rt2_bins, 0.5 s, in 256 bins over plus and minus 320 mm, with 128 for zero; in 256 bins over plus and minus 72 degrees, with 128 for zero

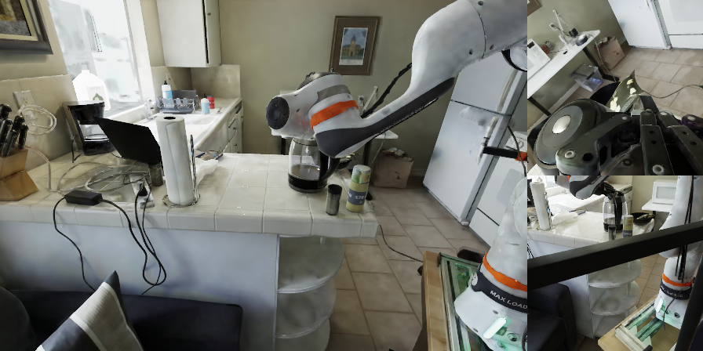R 489 -131 830, -15 -93 -32, -83 30 -46, 0. Camera 294 680 1045, 45 -79 -42, -87 -50 1

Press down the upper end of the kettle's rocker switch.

0 129 127 124 128 128 128 255
